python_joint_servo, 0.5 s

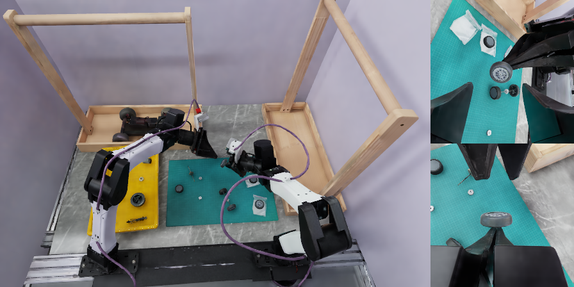R joints 13 78 38 5 -39 -31, 322 -131 122, 47 77 -44, 87 -47 12, 1. L joints -30 122 91 -7 60 -15, 362 -70 157, -8 -95 -30, -69 -17 70, 65. Camera -156 -49 972, 57 -3 -82, -5 -100 1
right.servo_j([0.232, 1.365, 0.666, 0.091, -0.678, -0.541])
right.gripper.move(0.001)
left.servo_j([-0.530, 2.123, 1.583, -0.116, 1.052, -0.255])
left.gripper.move(0.065)

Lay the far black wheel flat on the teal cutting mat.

right.gripper.move(0.000)
left.servo_j([-0.542, 2.130, 1.565, -0.098, 1.084, -0.275])
left.gripper.move(0.066)
